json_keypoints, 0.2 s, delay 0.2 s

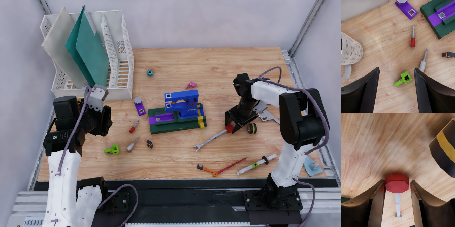R 297 -202 18, 1 1 -100, -85 -52 -1, 34. L 235 283 195, 76 -29 -58, -38 -93 -4, 45. Camera -200 51 920, 53 0 -85, -1 -100 -1
{"right": {"points": [296.0, -203.4, 138.5, 319.5, -188.2, 18.8, 273.7, -216.3, 18.2]}, "left": {"points": [143.4, 317.4, 264.6, 222.5, 252.8, 193.7, 247.1, 313.2, 196.0]}}

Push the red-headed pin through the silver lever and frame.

{"right": {"points": [296.1, -203.6, 138.5, 305.1, -197.0, 18.6, 288.1, -207.5, 18.4]}, "left": {"points": [160.7, 299.1, 205.1, 243.7, 234.2, 138.9, 267.4, 295.8, 141.2]}}
